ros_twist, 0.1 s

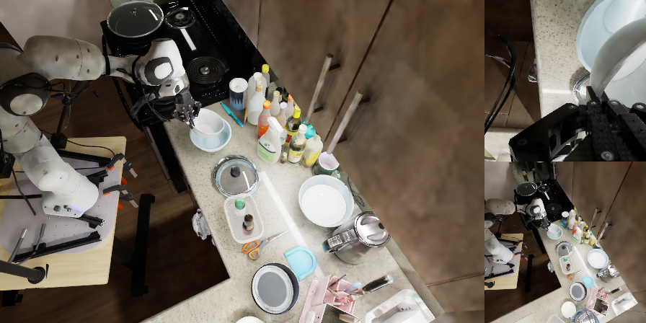R 494 190 130, 17 -43 -89, 91 42 -3, 5. Camera 620 -546 1185, 5 46 -88, 100 -9 2

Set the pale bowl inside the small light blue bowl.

twist: {linear: {x: 0.005, y: 0.000, z: -0.023}, angular: {x: 0.00, y: 0.00, z: 0.00}}
gripper: {position: 0.000}
